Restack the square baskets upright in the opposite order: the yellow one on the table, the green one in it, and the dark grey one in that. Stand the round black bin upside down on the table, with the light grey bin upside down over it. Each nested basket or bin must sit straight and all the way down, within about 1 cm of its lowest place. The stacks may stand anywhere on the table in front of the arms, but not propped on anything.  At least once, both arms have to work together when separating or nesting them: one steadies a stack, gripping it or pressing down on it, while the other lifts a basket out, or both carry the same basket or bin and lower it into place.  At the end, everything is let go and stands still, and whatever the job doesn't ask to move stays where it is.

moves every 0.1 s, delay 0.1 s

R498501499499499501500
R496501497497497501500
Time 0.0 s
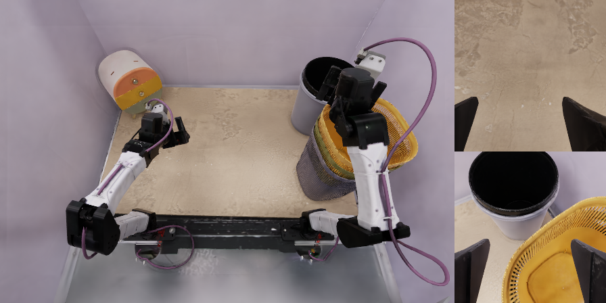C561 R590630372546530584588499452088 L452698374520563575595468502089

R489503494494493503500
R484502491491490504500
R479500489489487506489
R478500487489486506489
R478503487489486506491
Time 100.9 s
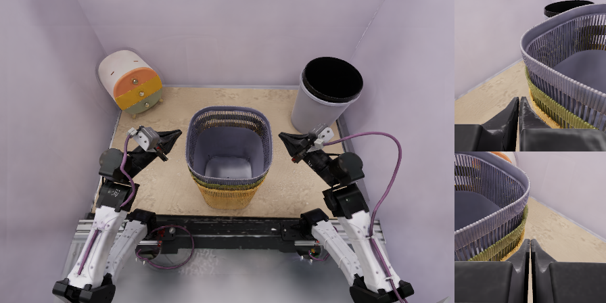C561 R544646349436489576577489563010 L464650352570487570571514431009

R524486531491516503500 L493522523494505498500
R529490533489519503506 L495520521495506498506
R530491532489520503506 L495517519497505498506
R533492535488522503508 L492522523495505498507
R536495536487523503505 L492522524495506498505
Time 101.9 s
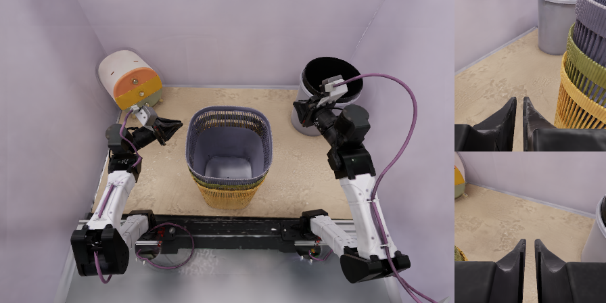C561 R558636373465508593594505535013 L461665370581495559559498419006

R545499528490524502500 L490514522497504499506
R543500525491522502500 L490509520498503499500
R546504526490523502500 L490509523498503499500
R548506524490524502500 L490509524499504499500
R545503521491522502500 L490508522499503499500
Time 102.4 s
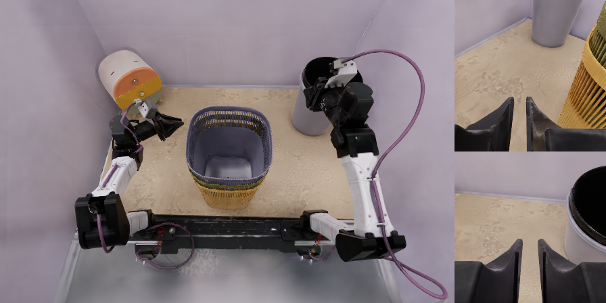C561 R568635383483518597598510515017 L460672377585498552552491415012

R548506521491524502508 L491514524498503499506
R550508520490524501508 L493516523497503499506
R548507517492523501506 L493513522498503499500
R551509517491524501505 L494518524497503499512
R553513515491524501505 L495520524497503499512
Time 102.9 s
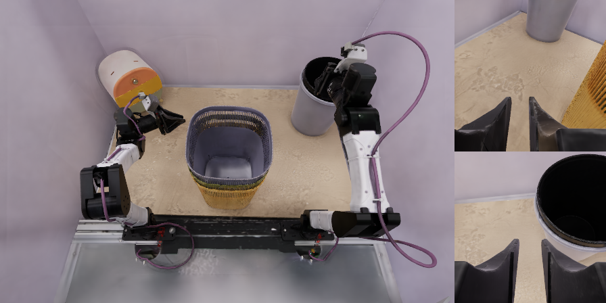C561 R580637393503528596599512494025 L460680385589500546545485412020

R551510513492523500500 L495518523498503499509
R554514512492524500505 L496520524497503499513
R555515511491524500500 L496520525496503499512
R553514509492523500500 L496518524497503499509
R555515508492524500505 L497521524496504499513
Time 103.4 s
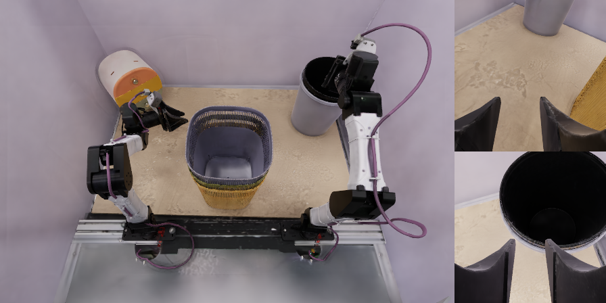C561 R594641401522537590595511472032 L459689395592501540539479410040

R556519505492524499500 L498523522495504498512
R554517503492523499500 L499521521495504498509
R557519501492524499505 L500523522495504499513
R557519500492524499500 L500522521495505499512
R555518498493523498500 L500520521496504499509
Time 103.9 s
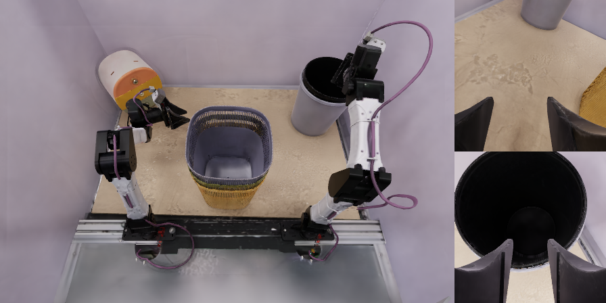C561 R608648406539546580588508453040 L460698403594501533532474409064

R544514494494519498500 L499516515495503499500
R539512492495517498500 L498515511495502499512
R536508491496516498500 L498511510496502499512
R536506492497515498500 L498511511496501499509
R536507492496515498500 L498513510496501499500
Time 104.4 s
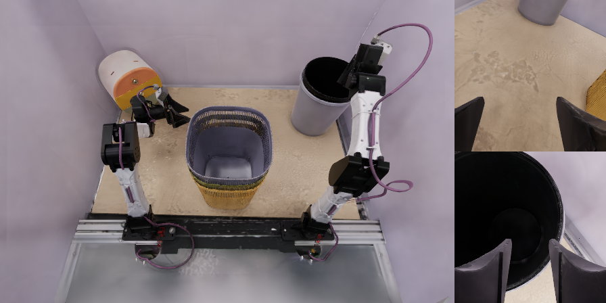C561 R618653408549550571581505441041 L461703408596501528527470408076

R532508491496513498500 L498511508496500500500
R529506491496512497500 L498508507
R527505490497511497508 L498506507497500500512
R526504490497511497508 L497508507497500500512
R527504490497511498506 L497511507496500500509
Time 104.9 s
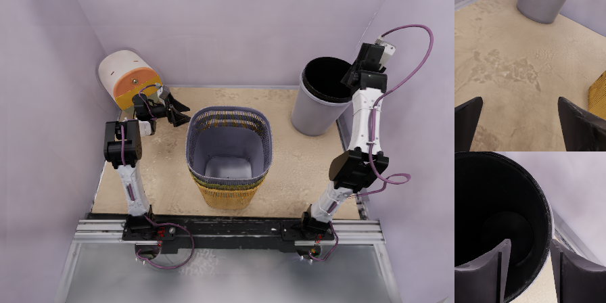C561 R622656408553552567577503436048 L461705411597501525525469408087

R527503490498511498500 L497512505496499499500
R524502490498510498500 L497509504496499500500
R521502489498509498500 L497507503497498500500
R519500489498508498500 L497503503
R518500490498508498500 L496503503
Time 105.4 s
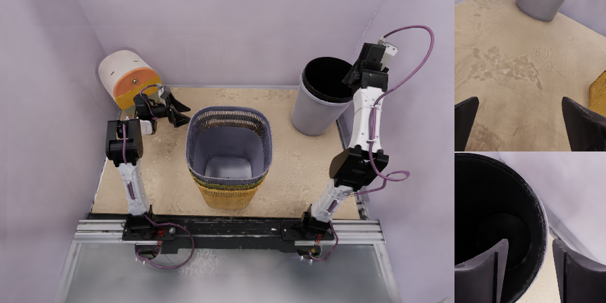C561 R624657408555553565575503434048 L461707411597502525524467409088

R518500490499508497500 L496503503
R518500490499508497500 L496503503
R516501490498507498500 L497502503
R511502493499505499500 L497502503
R505502496 L497501503
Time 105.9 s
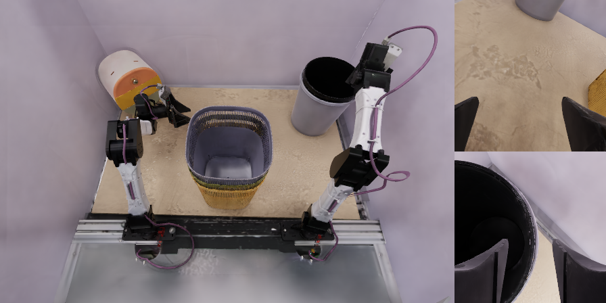C561 R629657406560552561571500429048 L461708411597502524524465409088

R500502499 L497500503
R498502500 L497500502
R498502500 L498499502
R498502501 L499499502
R498502500 L499499501
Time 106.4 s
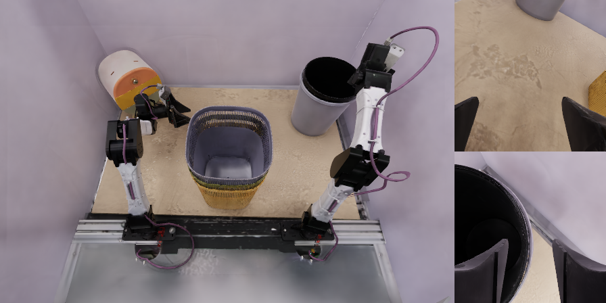C561 R629656406561552560570500428048 L461708411597502525524465409088

R498502500
R498502500
R498502501
hold
hold
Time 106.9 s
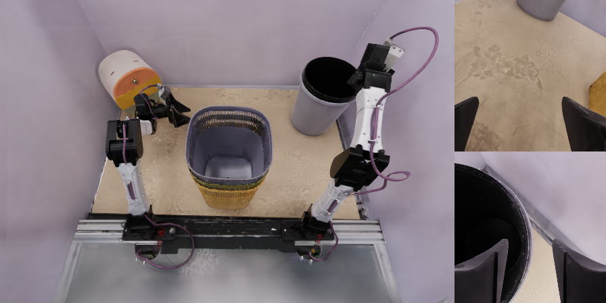C561 R629657406561552560570500428048 L461708412597502525524465409088

hold
R499510499498499502500
R499518497496499504500
R499532496493499507500
R499539497492499509500
R500530498494500508500
R500532499494500508500
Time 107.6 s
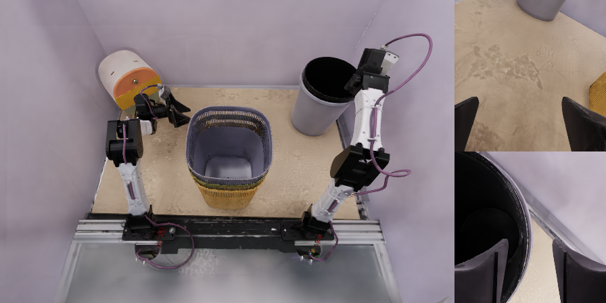C561 R629666404557560556570499429048 L461708412597502525524465409088

R500533501495500507500
R500531501496500506488
R501525501497500504488
R502514503499500502460
R503513499497500501463
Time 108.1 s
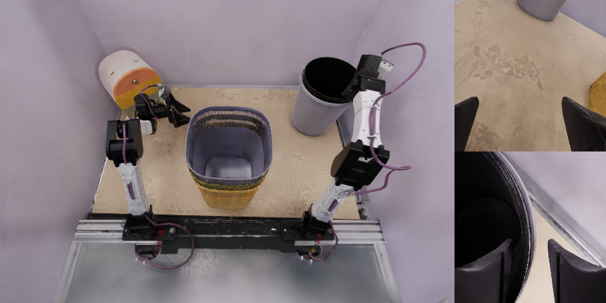C561 R628673405554564555570503429028 L461708412597502525524465409088

R503512496496500501473
R501512497496499501489
R501512497496500501489
R501512497496500501489
R498510497496499501490
R495509497496498501490
R486508498496495501490
R477507500496493501490
R464506501496489501490
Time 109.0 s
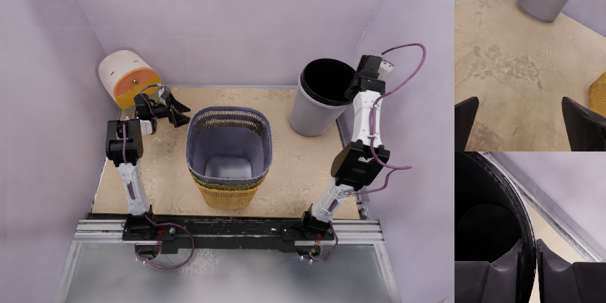C561 R628673405554564555570502429013 L461708412597502525524465409088

R451506503496485501490
R453507502496485502490
R446509503495483503490
R443508504496482503490
R442508504496482503490
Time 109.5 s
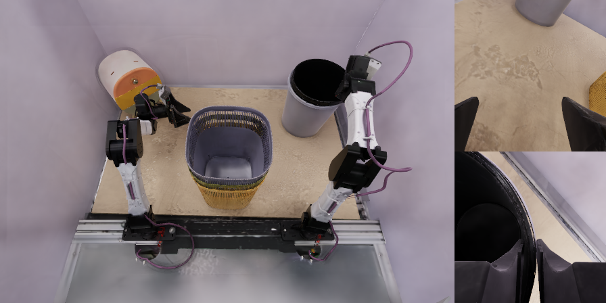C561 R617673407550562560577500436013 L461708412597502525524465409088

R437508504496480503490
R435508505496480503490
R437508505496480503490
R437507505496480503490
R437507504496480503490
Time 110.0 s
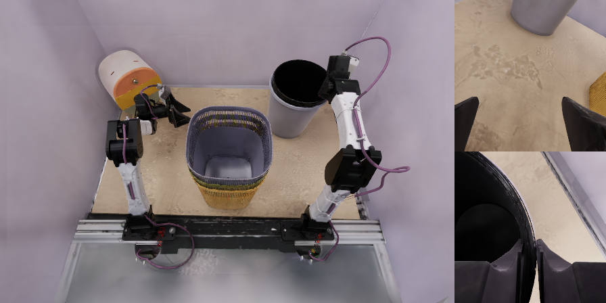C561 R599673410540562567587498450013 L461708412597502525524465409088

R438507504496481503490
R437507504496481504490
R437507505496481504490
R438507506496481504490
R437506508497481503490
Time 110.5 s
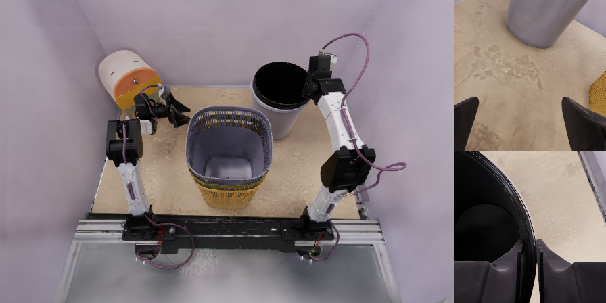C561 R582673412528563572594498465013 L461708412597502525524465409088

R435506509497481503490
R436506509497481503490
R435507509497481503490
R435507509497482504490
R437506508497483503490
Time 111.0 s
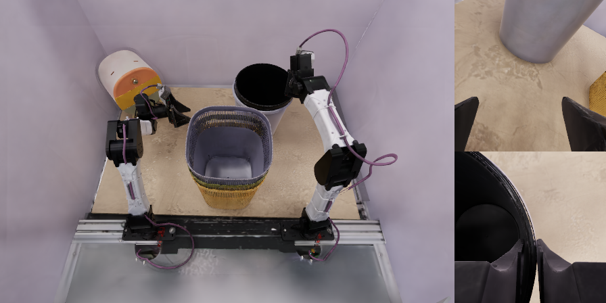C561 R564673415516564575598497481013 L461708412597502525524465409088

R436506507497484503490
R435506505497485503490
R437506502497486503490
R437506499497489503490
R437506497497491503490
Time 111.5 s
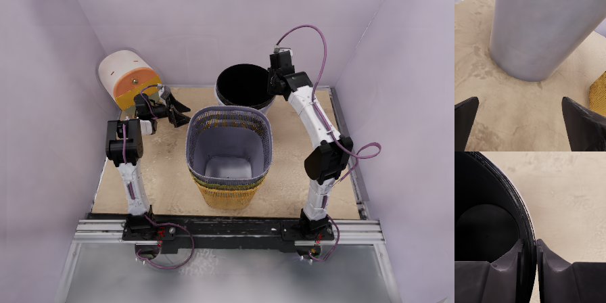C561 R546673418506564577600497495013 L461708412597502525524465409088

R450507496497494503490
R460507495497496503490
R470507494497498503490
R478506496497499503540
R480507497497499503540
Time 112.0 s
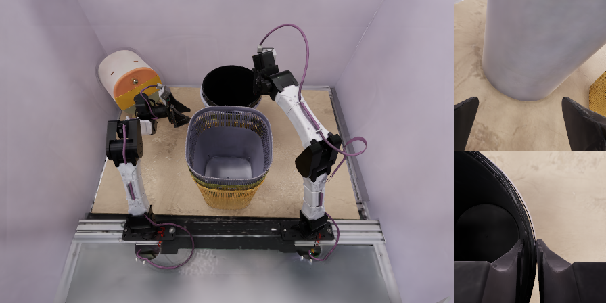C561 R535673417503564577600498498015 L461708412597502525524465409088

R483506497497498503540
R489500499499499502510
R492496499500499502505
R492495500
R494495500
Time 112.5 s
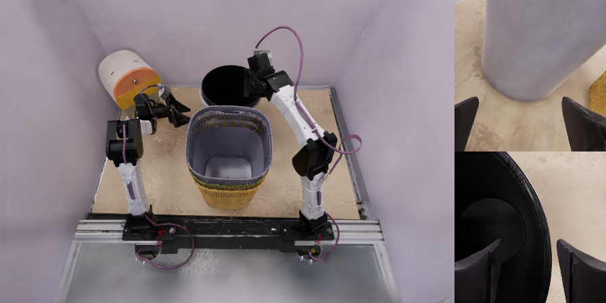C561 R531676416501567574600499499057 L461708412597502525524465409088

R495495500
R498495501
R499489500503500501500
R500484500504500501500 L501500500
R500472497506500500500
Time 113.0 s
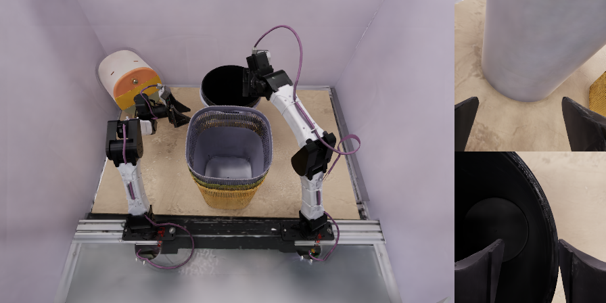C561 R530675416500567575600500500057 L461708412597502525524465409088

R501458495508500500500 L502500500
R502460495508500500500
R506459494509500499500 L502500500500501500500
R511464492508500497500 L502500500
R512467492507500496500
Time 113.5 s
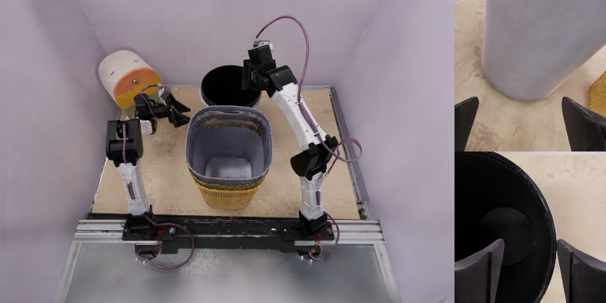C561 R528664415497561579600503502057 L461708412597502525524465409088

R525463491511495498500 L502500500
R537463490513491499500 L502500500
R536469491512491499500 L502500501
R541464497516488502505 L503500500
R538468502517485503505 L503500500
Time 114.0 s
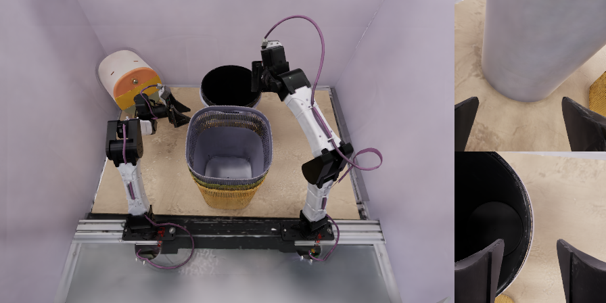C561 R539657412493555583600502507058 L461708412597502525524465409088

R536483500514483502500 L504500500
R539483501515481502505 L504500500500501500500
R538481502517478503505 L505500500
R529480500516479502500 L505500500
R518487508517478505505 L506500500
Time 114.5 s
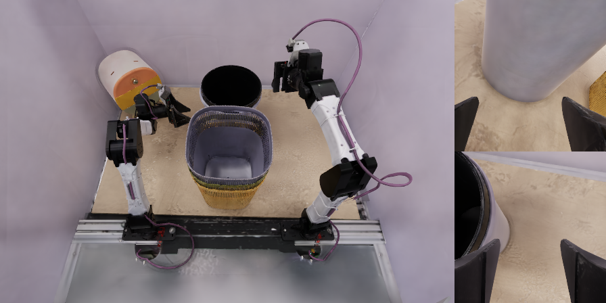C561 R557657412477548585597505523066 L461708412597502525524465409088

R505495514517476508505 L506500500500502500500
R492509521515475511506 L507500500
R486516526513477513500 L507500500
R484514526512481512500 L507500500
R482524524509480512500 L507500500
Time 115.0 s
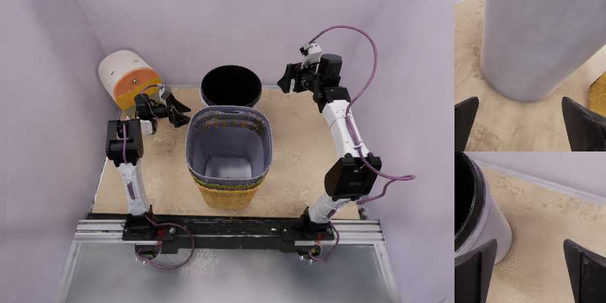C561 R557662419453533582588514545072 L462708411597502525524465409088

R485529520508480514500 L507500500
R491522515507484512500 L506500500
R493527510507483512506 L506500500
R492529505507481512506 L507500501500502500500
R493524501507483511500 L507500501
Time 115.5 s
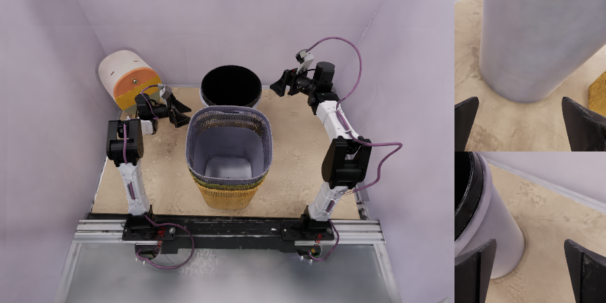C561 R552674425434522572575525561077 L462708411597502524524465409088

R496531496505482510500 L506500501
R498534491505481510500 L505502500
R499529489506482509500 L504503500
R501534483505482508506 L504503500
R501536478504482507506 L503503500
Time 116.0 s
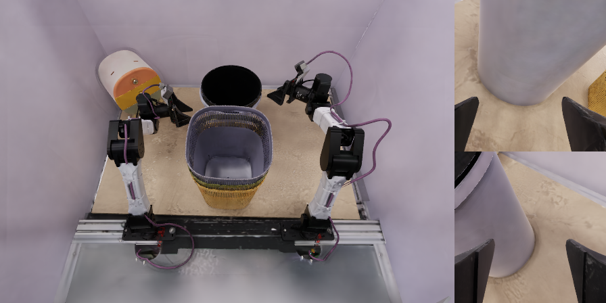C561 R551688425420512559559533574079 L464707411597502523522466408088

R501534475504481507500 L502503501
R502535472504481506500 L501503501
R502536470503481505500 L501504501499501500500
R502534468502482504500 L501504500
R502524474503486503500 L501504500
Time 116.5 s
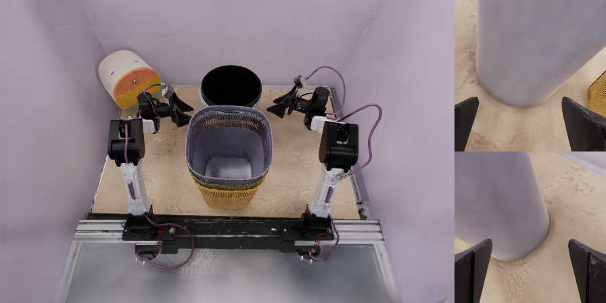C561 R551701418409505541540537584083 L465707412597502522522467408088

R496517478502488502506 L501503499
R492513481502489501506 L501503499
R489512483501490501500 L501502499
R489513485500491501500 L501502499
R488513487499492501500
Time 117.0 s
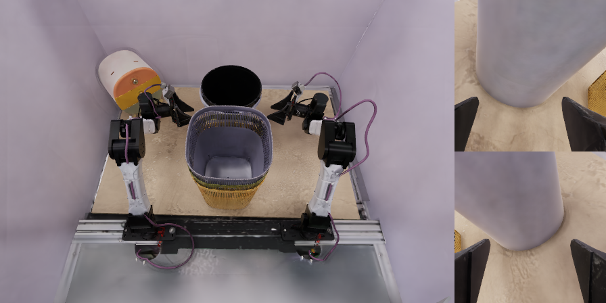C561 R549705414405502531529535589088 L465708412598502522521466409088

R489510489499494501500
R490506491499495500500
R491504493500496500500
R490504494500496500500 L501501500
R492504495500497500500
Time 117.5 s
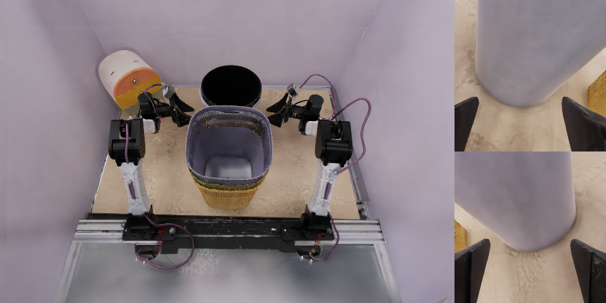C561 R545707412403501525524536590088 L465708412598502522521466409088

R495503497
R499502498
R500501498
R501501498
R501502498
R500501498
R501502498
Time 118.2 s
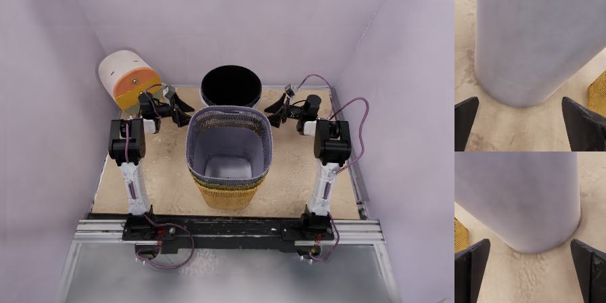C561 R543707412403501524523536590088 L466708411598502522521466409088

R501502499
R501502499
R501502499
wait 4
R497502500499499500500 L503500500500501500500
R494502500 L506500500500502500500
R487503500499496500500 L514501501500505500500
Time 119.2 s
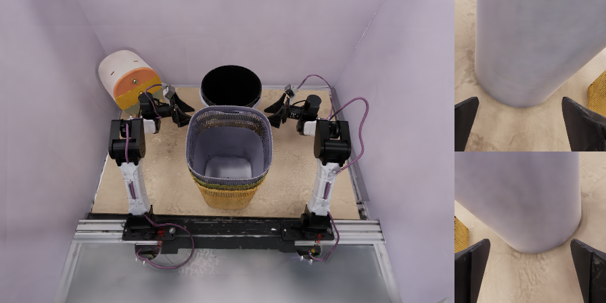C561 R543708412403501523522536591088 L466708411598502521521465409088

R480502501499493500500 L521501502500507500500
R472501502499491500500 L527500503500509499500
R467499503500489500500 L530500501499510499500
R469497502500490500500 L528499498499510499500
R472497501499490500500 L525496497499510500500
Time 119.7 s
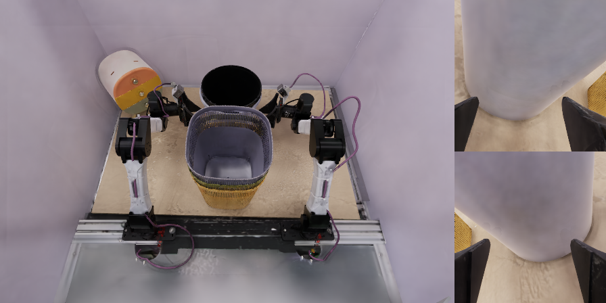C561 R534709412401501513513537592088 L476710413599502513513465407088

R475495498498491500500 L523491495499510500500
R477492497498492500500 L521488495498509500500
R475488495497493500500 L522487492497508500500
R470484493496493500500 L527485490495508500500
R466477491493492500500 L530478490492507500500
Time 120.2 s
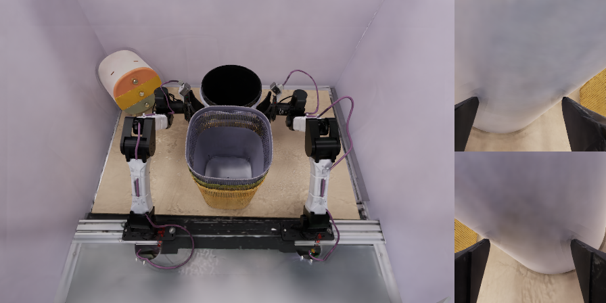C561 R531708412400501508507539592088 L480708412600502505505463407088

R463470489490491500500 L533471488489508500500
R463462488485491500500 L534464488484508500500
R462455486481491500500 L534457486480508500500
R462452485478491501500 L534455484477508500500
R461451483477492501500 L535454482476508500500
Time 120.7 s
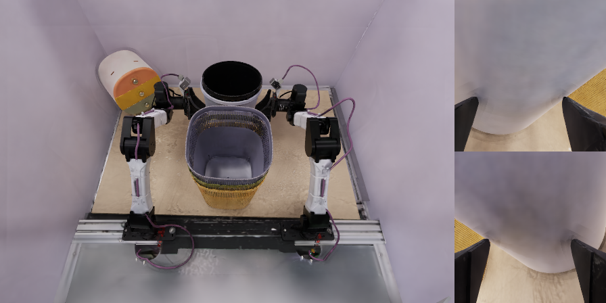C561 R530705414400502507507556582089 L480704414600503505506446416088

R461453482476492501500 L535457480475508500500
R461455482476492500500 L535459480475508500500
R461457482475491500500 L534462479474508499500
R461459481475491500500 L534465479474508499500
R461464481475492501500 L534468479474508499500
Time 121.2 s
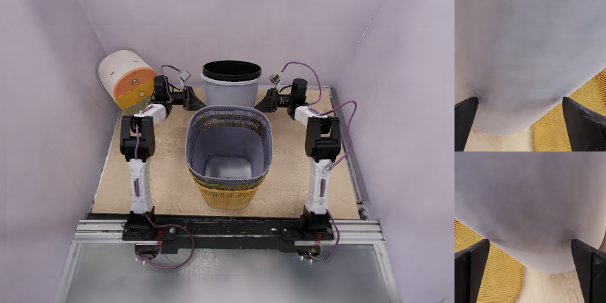C561 R530699414400503507507580559089 L480699414600504506507422438089

R461469480475492501500 L535471479474509499500
R461474481475491501500 L535476480474509500500
R461478481475491501500 L535480480474509499500
R461483482474491501500 L535486479473510499500
R462490482473491501500 L535493478472510499500
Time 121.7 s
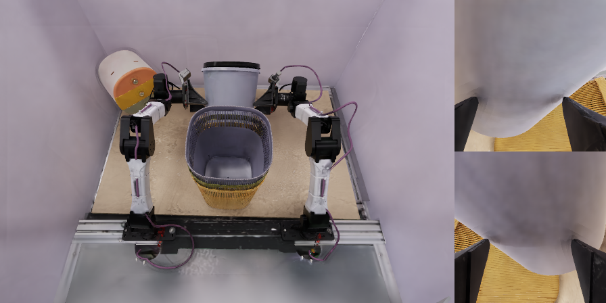C561 R530697414400504508506595531089 L479696414600505508507406466089

R462497482472491501500 L535501477471510499500
R463501481472491501500 L535505477471510499500
R463506480473491501500 L535509476472510498500
R463511478473492501500 L535513474471510498500
R464517475474492501500 L534519472472510498500
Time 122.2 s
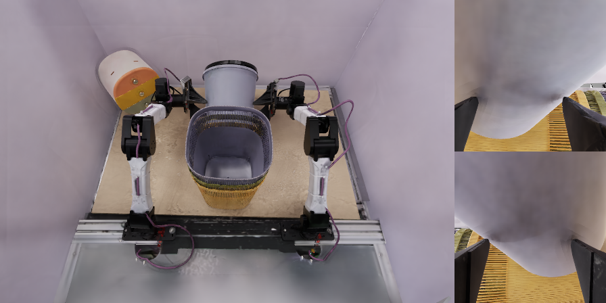C561 R530703413400505508505600497089 L479702413600506508506400499089

R465519474476492501500 L532520472475510498500
R465514477481492501500 L532514472480510498500
R467508479487492501500 L531508474485509498500
R468503481491492501500 L530502475489509498500
R468505481492493501500 L529503476490509498500
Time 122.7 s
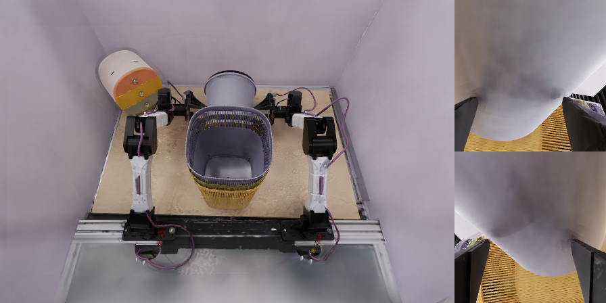C561 R531710410400505507503597474089 L479710411599507508505403523089

R469508482491493501500 L529504476491509498500
R470510483491494500500 L528506477491509498500
R470509485493494500500 L528505478492509498500
R471510486493495499500 L526507479492509498500
R472511486493495499500 L525509479492508499500
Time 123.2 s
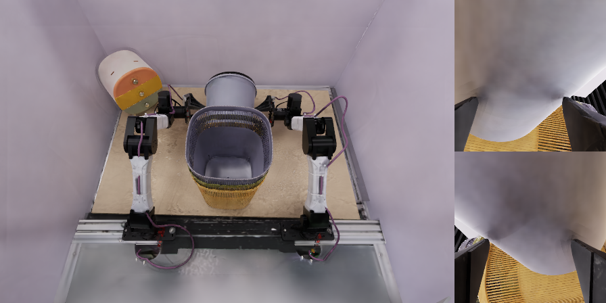C561 R530712408400504506502595468089 L479711410600506507503404529089

R473512486493495499500 L524510479493508499500
R473511487494496499500 L524508480494508499500
R473510487494496499500 L524508480494508499500
R473510487494496499500 L524508480494508499500
R473510488494496499500 L524508480494508500500
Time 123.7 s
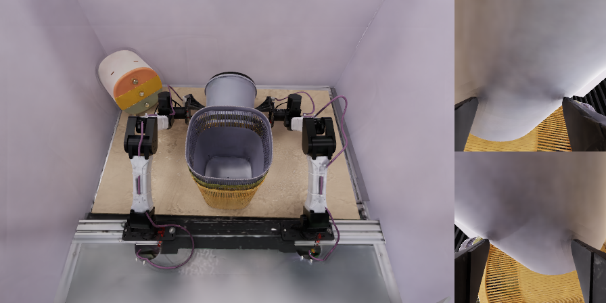C561 R530712408400503505502595467089 L479712409600505507503405530089

R473510488494496499500 L524508481494508500500
R473510488494496499500 L524508481494508500500
R473510488494496499500 L524508482494507500500
R473510489494496499500 L524508483495507500500
R473510489494496499500 L524508483496507500500
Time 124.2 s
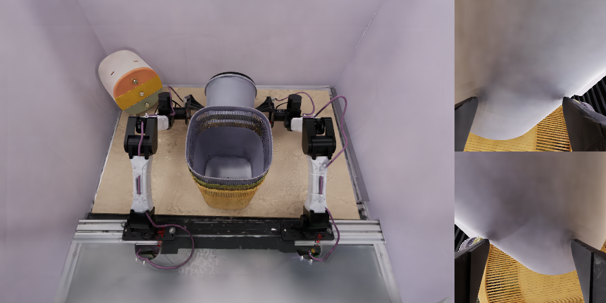C561 R530712408400503505501595467089 L479712409600505506503405532089

R473510489494496499500 L524507483496507500500
R473510489495496499500 L524507483496507500500
R473510489495496499500 L524508483496507500500
R478510488495498499500 L519508483496505500500
R484510488496499499500 L513508483497503499500
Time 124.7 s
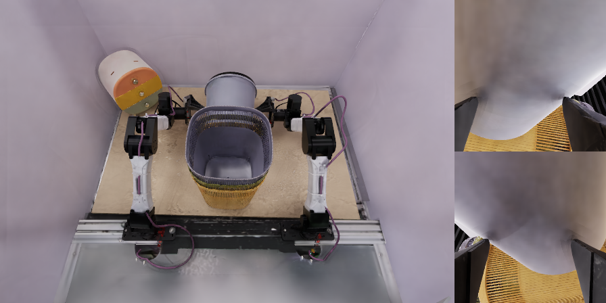C561 R530712408400503505501594467089 L479712409600505506503405532089

R494511488497503500500 L502509483498500499500
R504510489498506500500 L492508484499496498500
R508507492499507500500 L488506487499495498500
R511502498501508500500 L485501492501494498500
R508495503526506498500 L487493499527496501500
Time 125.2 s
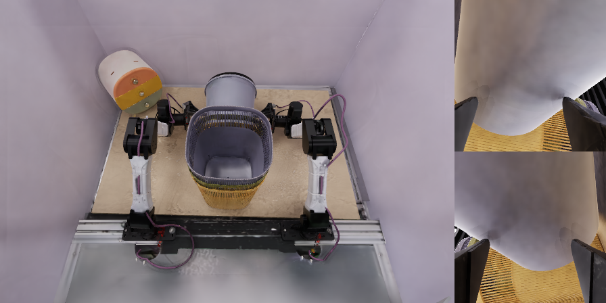C561 R532717403400503508500593463089 L478716403600503508500407535089

R506492504550503496500 L490491501551498504500
R504491505571502493500 L492492502571500507500
R502490505583500492500 L493489501583501508500
R502486505590500491500 L494485502589501509500
R502483505592500490500 L494484502591501509500
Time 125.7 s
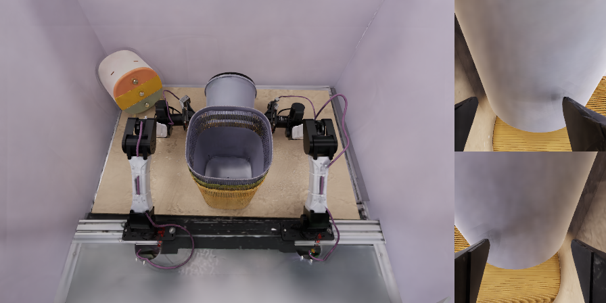C561 R533719403400502509505596527089 L477718403600503509506405469089

R502484505593500490500 L495486503592501509500
R501486506594499490500 L495488503592502509500
R501488507594499490500 L495488504593502510500
R501488508595499490500 L495486505594502510500
R501487508596499490500 L495485506595502510500
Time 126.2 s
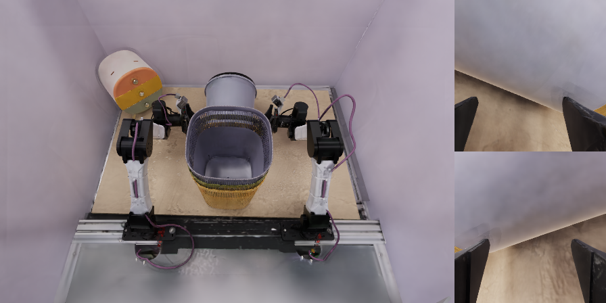C561 R533719402400503509509528595089 L476719403600504509510475404089

R500484509597499489500 L496485505596502510500
R500481509598499489500 L497486505596502510500
R499480508599499489500 L498485504596502509500
R498481506600498489500 L498482504597502509500
R497481505601498489500 L499480504597503510500
